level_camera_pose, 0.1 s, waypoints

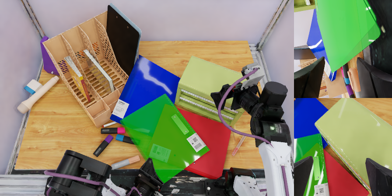R 268 703 447, -40 31 86, 92 12 38, 91. L 3 938 247, 51 32 80, -19 95 -25, 53. Camera 972, -1 86 51, 100 1 0
R567676362460531586592512538091 L501734312551532580481595475053

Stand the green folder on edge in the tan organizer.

R567676362460531586591512539091 L504734313553530579484595475054
